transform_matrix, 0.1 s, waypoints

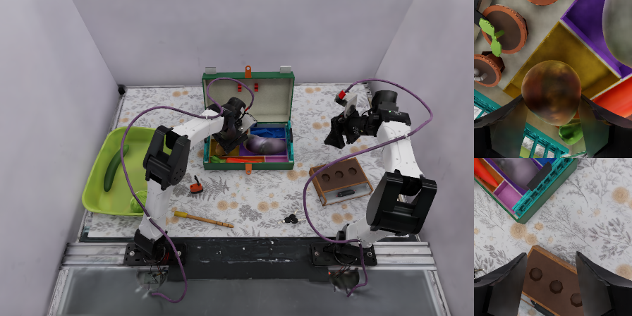R 344 -281 191, 49 59 -64, 69 -71 -12, 54. L 407 90 44, 31 -7 -95, -76 -62 -20, 56. Camera -209 11 972, 51 3 -86, 1 -100 -3
right matrix: 0.524 0.694 0.494 0.344 0.385 -0.710 0.590 -0.281 0.760 -0.119 -0.639 0.191; gripper: 0.054
left matrix: 0.576 -0.757 0.309 0.407 -0.780 -0.622 -0.071 0.090 0.246 -0.200 -0.949 0.044; gripper: 0.056

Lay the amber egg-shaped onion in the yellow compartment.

right matrix: 0.528 0.692 0.491 0.344 0.380 -0.710 0.593 -0.280 0.759 -0.127 -0.638 0.191
left matrix: 0.579 -0.751 0.316 0.409 -0.774 -0.628 -0.075 0.090 0.255 -0.201 -0.946 0.044; gripper: 0.016
